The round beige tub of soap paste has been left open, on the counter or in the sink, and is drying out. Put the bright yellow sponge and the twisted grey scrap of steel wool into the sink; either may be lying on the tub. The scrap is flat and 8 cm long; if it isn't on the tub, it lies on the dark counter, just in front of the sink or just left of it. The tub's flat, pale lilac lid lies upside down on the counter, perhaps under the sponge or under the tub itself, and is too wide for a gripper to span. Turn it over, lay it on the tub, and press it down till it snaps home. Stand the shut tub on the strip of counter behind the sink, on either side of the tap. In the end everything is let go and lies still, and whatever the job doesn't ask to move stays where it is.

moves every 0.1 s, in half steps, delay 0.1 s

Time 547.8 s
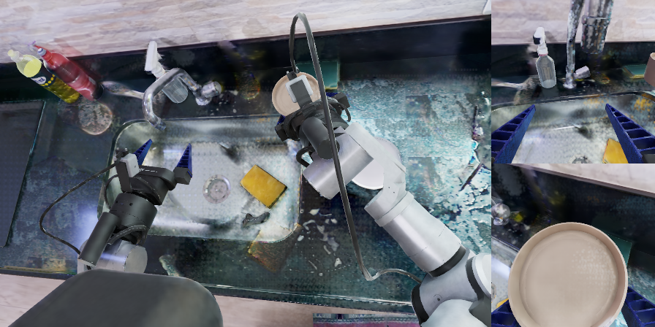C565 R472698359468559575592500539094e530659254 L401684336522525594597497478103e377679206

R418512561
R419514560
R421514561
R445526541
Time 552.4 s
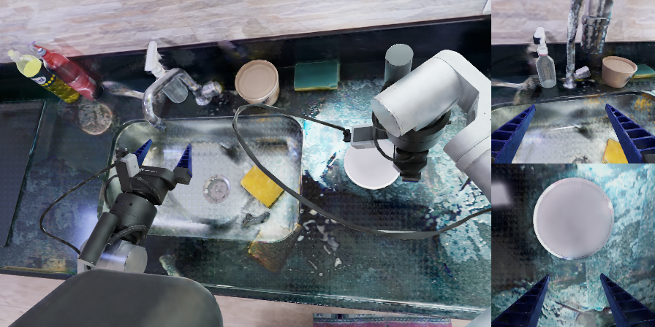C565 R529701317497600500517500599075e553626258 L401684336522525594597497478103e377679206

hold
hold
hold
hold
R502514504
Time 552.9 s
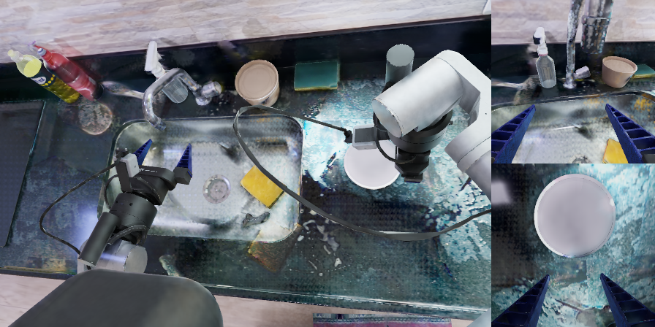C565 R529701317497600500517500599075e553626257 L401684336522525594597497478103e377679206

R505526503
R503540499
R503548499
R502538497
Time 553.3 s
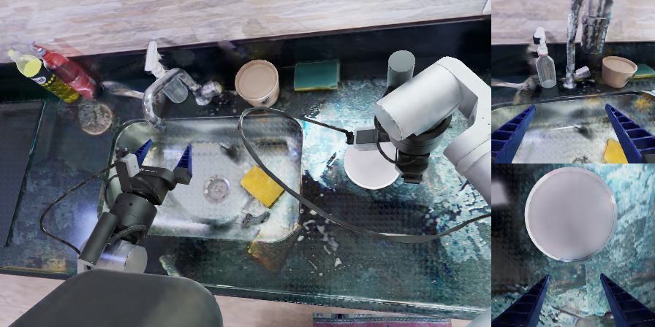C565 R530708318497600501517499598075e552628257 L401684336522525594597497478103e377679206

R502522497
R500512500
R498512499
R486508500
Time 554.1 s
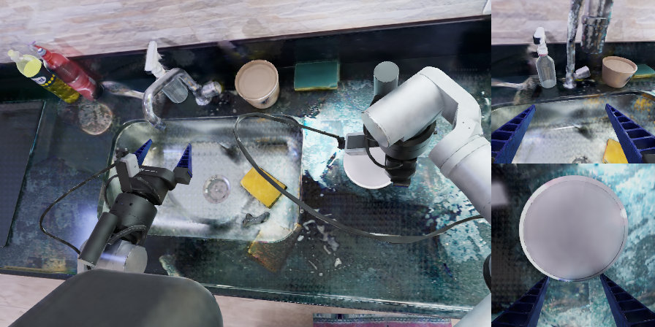C565 R523712318497600501518500598075e549631260 L401684336522525594597497478103e377679206

R450500504
R450500504
R452500505
R452500505
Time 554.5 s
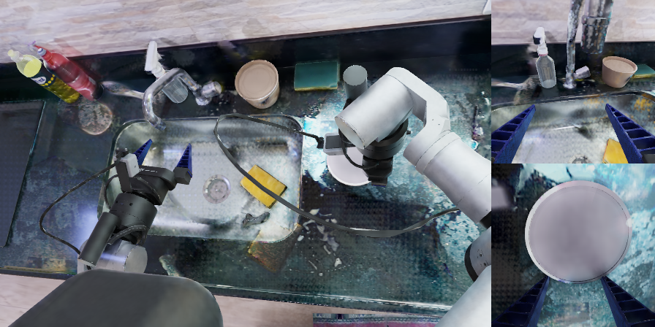C565 R513712319497600501517500599075e544632264 L401684336522525594597497478103e377679206

R454498506
R454500506
R455500504
R453500503
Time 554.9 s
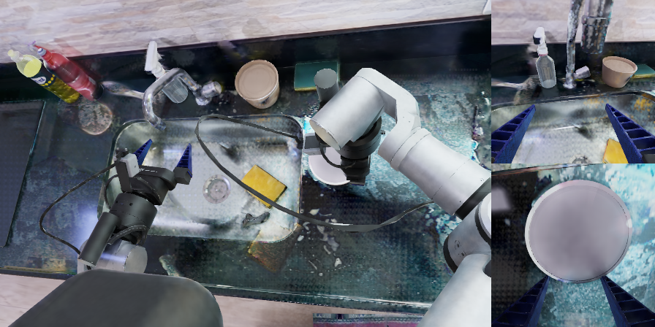C565 R503712320497600501517500599075e538633268 L401684336522525594597497478103e377679206

R454500506
R454500506
R455500504
R475500503
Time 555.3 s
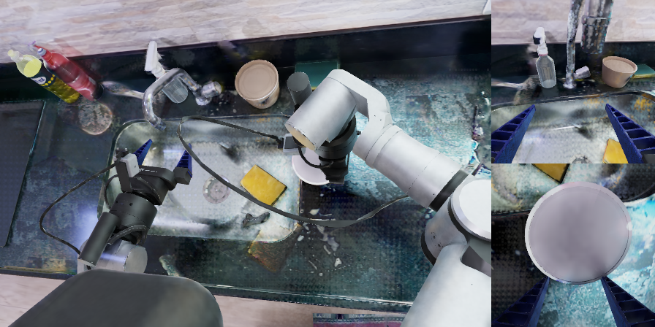C565 R493712321497600501517500599075e533634271 L401684336522525594597497478103e377679206

R494500501
hold
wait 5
R503490499 L512508496495504492500
R507480500 L524516492492508483500
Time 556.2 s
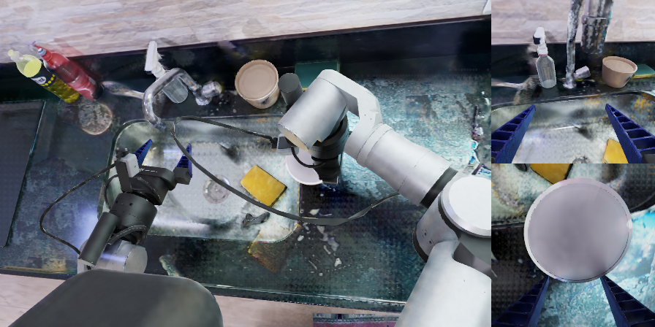C565 R493711321497600501517500599075e532633272 L402685336524526594597495477103e375679207

R515460495 L549534484481516467500
R521448492 L567548477472522454500e421480520
R535446468 L577552473469526449500e413474532
R542450441 L583554470467528448500
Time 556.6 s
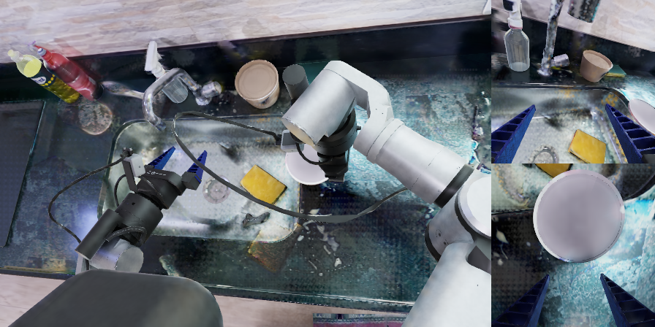C565 R498702318497600501517500598075e538629268 L416693331547530583585460467103e365676211

R548456424501498503500e581456447 L584548468461526449471
R549458420e582448439 L584544468459526453471
R545462426 L585530474458528454460
R531466432499496502500 L583526477456530458468
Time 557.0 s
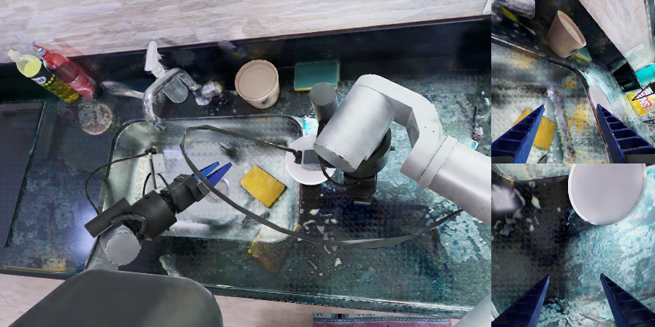C565 R508693303497600501517500599075e552621259 L434701324573529562555422471066e357673222

R516480463 L578514486457532460478
R504494490 L574506492455536462492
L565496502459538464500
Re503484499 L558490506459536467500
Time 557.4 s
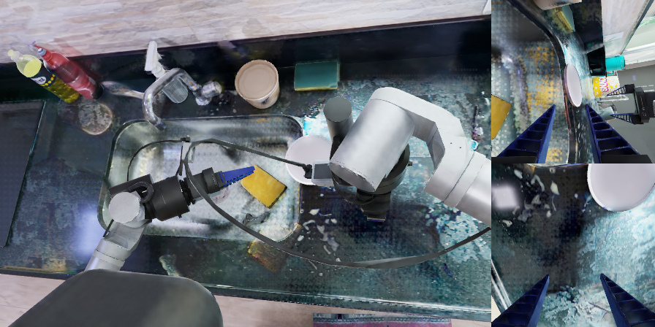C565 R511691298496600500516500599075e556618254 L450702321593520531524404489045e362674240

Re503482499 L541494507470526476500
L526498507483516486500
L512502503490508494500
L504500500
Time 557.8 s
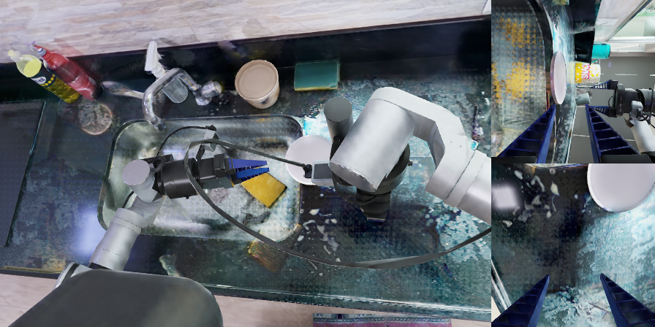C565 R511691298496600501516500599075e557616254 L456701322598511515511401502045e370672253

hold
hold
hold
hold
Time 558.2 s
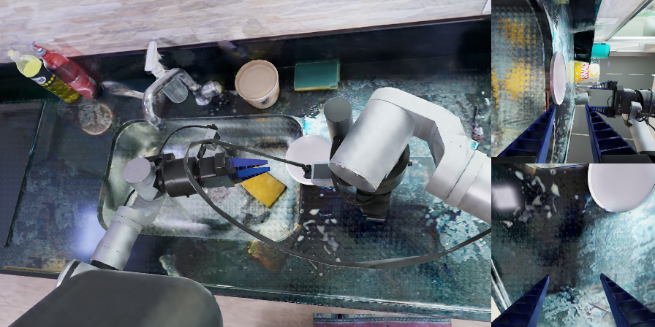C565 R510691298496600500516500599075e557616254 L456701322598511515511401502045e371672254

hold
L504506500
L509512501
L517528504
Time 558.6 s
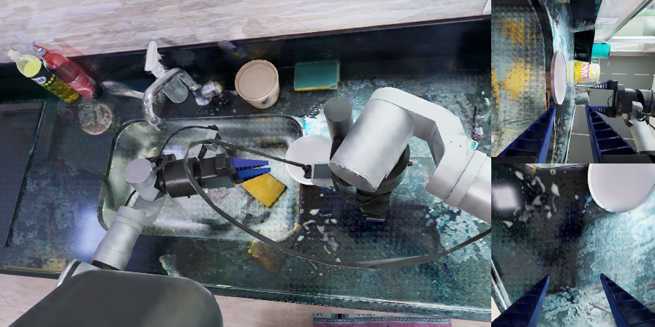C565 R510691298496600500516500599075e557616254 L457702321598511515511401502045e373672255

L523540505502502501500
L526534507
L526524507
L527512506
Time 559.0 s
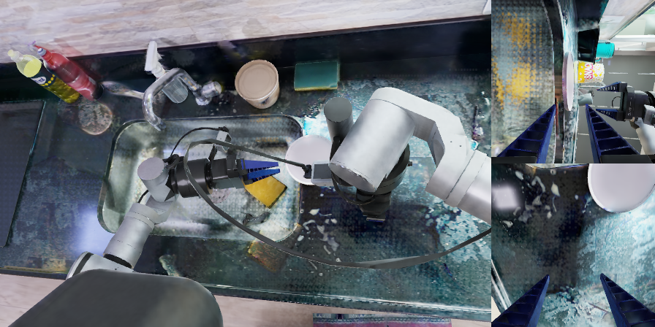C565 R510691298496600500516500599075e557616254 L462708322598511514511401501045e378672258

L528504504
L529500507
L529502507
L516502505
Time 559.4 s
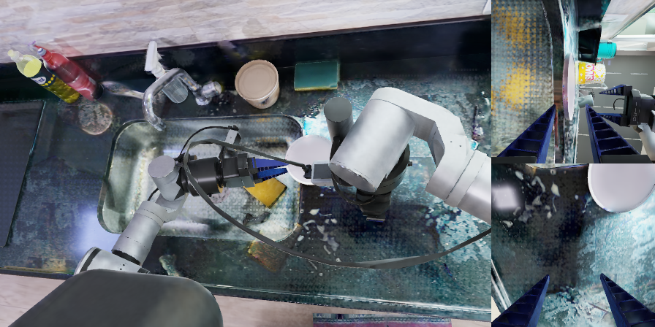C565 R510691298496600500516500599075e557616254 L468709323598511514511401502045e382672260

L503500502
L499500502500500500475
L499500502500500500475
L499498502500500500474
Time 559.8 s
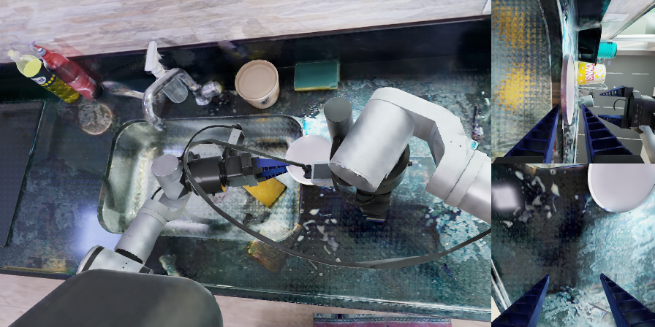C565 R510691298496600500516500599075e557616254 L469709323598511513511401502022e383671260

L501494503500500500486
L499496502500500500485e488496504
L498500503502500501491e488496504
L497504501501500503494
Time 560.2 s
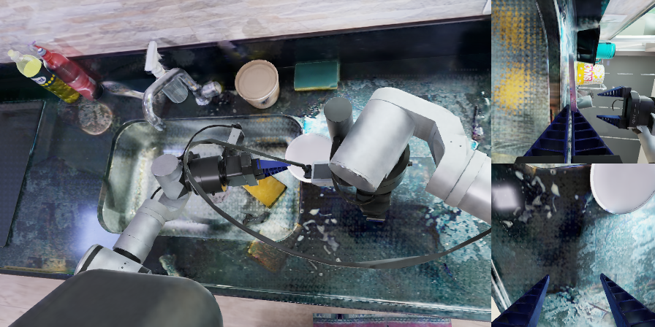C565 R510691298496600500516500599075e557616254 L469708323599511513511401502006e382671261

L499500502500500500494
L497502501500500500494
L500482500
L502462501
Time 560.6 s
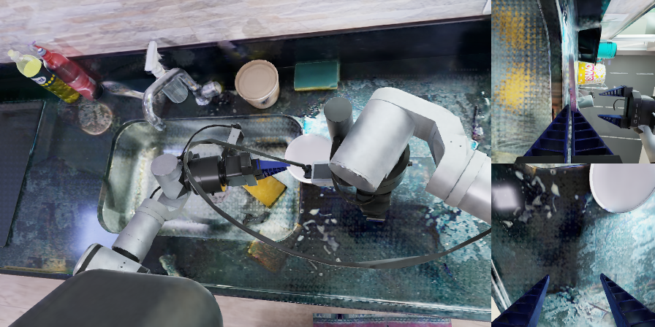C565 R510691298496600500516500599075e557616254 L469707324598511514511401502006e381671260

L498456499
L499456497
L499476497
L499494497
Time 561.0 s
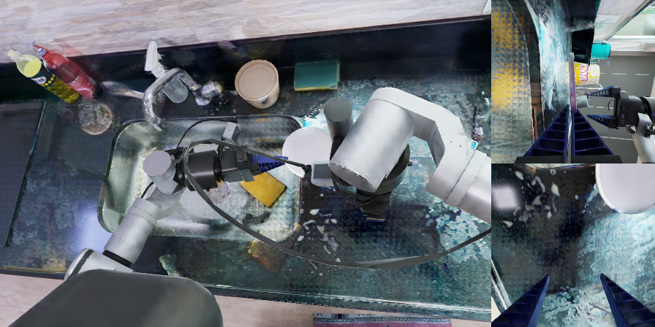C565 R510691298496600500516500599075e557616254 L469698324599510514510401502006e377671259

hold
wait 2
L495498504511500509494
L493492507522500514494
L487476513545500526494
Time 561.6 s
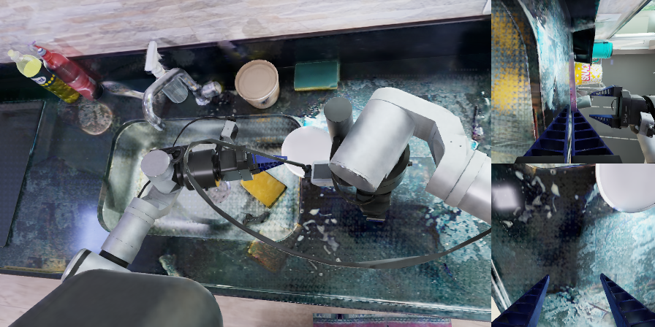C565 R510691298496600500516500599075e557616254 L468699324598514514515401496006e374670258

L480470516563500538494
L481454519573502542494
L481454519575502546494
L481450526574502547494
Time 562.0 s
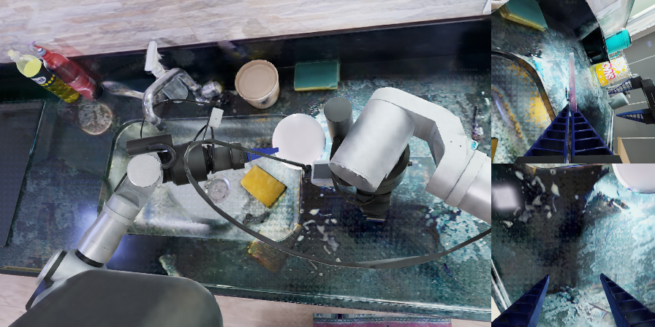C565 R510691298496600500516500599075e557616254 L463693329590533527542421455006e363666258

L485442531573504549494e470464521
L484438540571504552494e490470527
L483436546568502553494
L482436550570502554494
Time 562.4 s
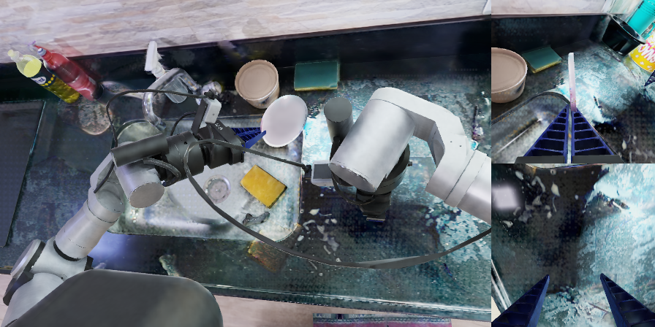C565 R510691298496600500516500599075e557616254 L457681340572547551564484424006e357658264

L483440549567502555494
L485458545564500555494
L488472545563500557494
L491496537558498558494
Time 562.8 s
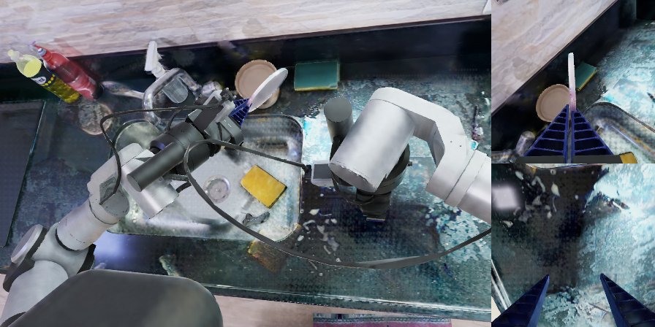C565 R510691298496600500516500599075e557616254 L453672351552542574557548433006e361656269

L491508537556498557494
L494534532552496559494
L492548531551494558494
L494558527547494556494
